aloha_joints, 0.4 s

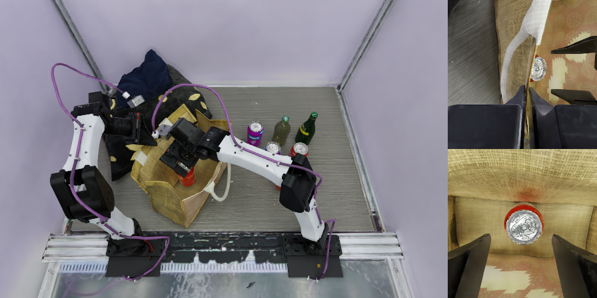R joints 60 117 109 -45 -2 -3, 250 141 166, 27 55 -79, 90 -44 0, 78. L joints 12 92 83 -70 52 25, 307 242 210, 27 -75 -60, -42 -66 63, 4. Camera -175 -2 971, 51 0 -86, 0 -100 0
[0.201, 1.609, 1.449, -1.228, 0.901, 0.445, 0.05, 1.046, 2.033, 1.904, -0.780, -0.040, -0.049, 0.88]

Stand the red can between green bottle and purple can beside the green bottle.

[0.201, 1.609, 1.449, -1.228, 0.901, 0.445, 0.00, 1.043, 2.056, 1.749, -0.593, -0.044, -0.060, 0.88]
